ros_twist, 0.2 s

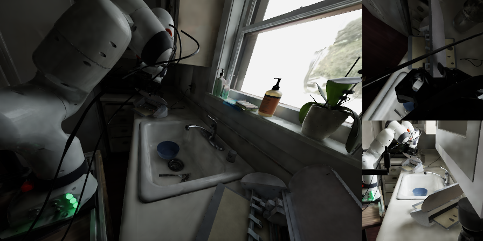R 503 480 208, -2 45 -89, 97 24 10, 46. Camera 120 -421 441, 56 71 -42, 81 -58 11

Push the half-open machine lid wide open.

twist: {linear: {x: 0.000, y: 0.000, z: 0.000}, angular: {x: 0.00, y: 0.00, z: 0.00}}
gripper: {position: 0.046}
